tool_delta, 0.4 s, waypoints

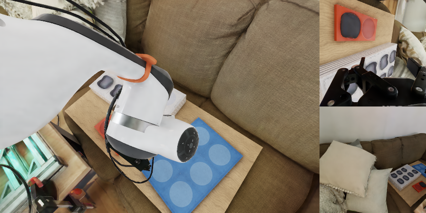R -188 524 262, -62 62 49, -50 -79 36, 87. Camera 880, -9 86 50, 99 11 0

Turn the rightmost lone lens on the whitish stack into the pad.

R461484491496500544501
